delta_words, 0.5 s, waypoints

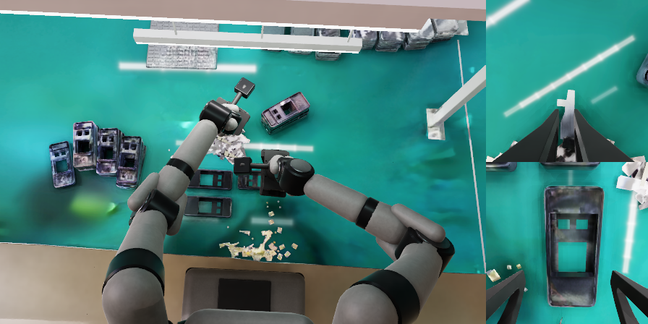R 73 1122 313, -21 98 1, 4 0 100, 75. L -11 1156 506, 24 90 36, 83 0 -56, 13. Camera 1169, 1 95 31, 100 -1 0

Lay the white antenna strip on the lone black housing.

R right 27 up 14 near 9 tipaway 0 open 1 L ccw 1 close 5
